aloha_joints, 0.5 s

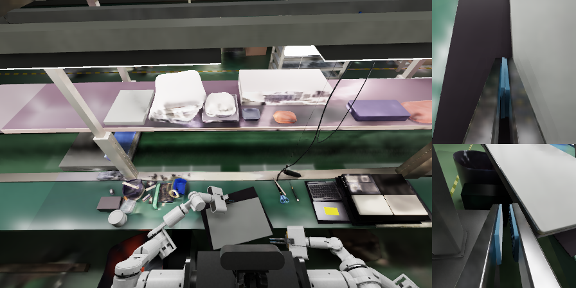R joints -112 39 80 -109 112 56 -104, 236 -222 32, 14 89 -43, 98 -7 18, 7. L joints -116 -91 143 -83 -42 54 30, 477 -2 26, 17 -73 -66, -98 -22 -1, 0. Camera -42 73 1251, 64 2 -77, 0 -100 -3
[-2.030, -1.584, 2.499, -1.442, -0.730, 0.951, 0.516, 0.00, -1.962, 0.687, 1.404, -1.907, 1.957, 0.970, -1.817, 0.07]

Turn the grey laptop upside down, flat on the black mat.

[-2.030, -1.584, 2.499, -1.442, -0.730, 0.951, 0.516, 0.00, -2.044, 0.733, 1.390, -2.000, 1.876, 0.823, -1.873, 0.17]
